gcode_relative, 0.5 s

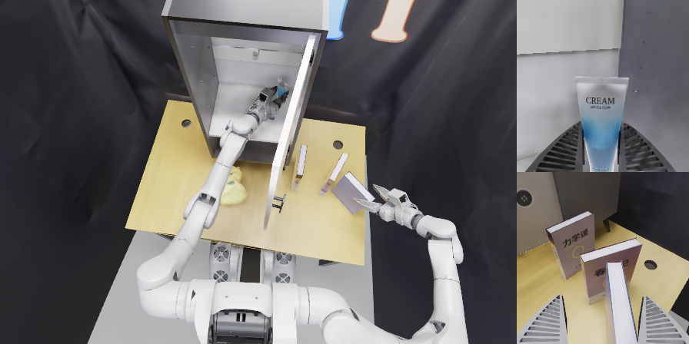R 409 -477 307, 59 42 -69, 59 -81 1, 97. L 843 -111 405, 82 -48 -32, -51 -86 1, 45. Camera 51 -27 1420, 37 0 -93, 4 -100 1

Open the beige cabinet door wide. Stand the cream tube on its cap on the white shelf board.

T1 G91 G1 X4.5 Y-14.4 Z-5.5 A-2.6 B1.8 C-0.3 S97.6
T2 G91 G1 X2.9 Y0.0 Z-8.9 A0.0 B0.0 C0.0 S37.9
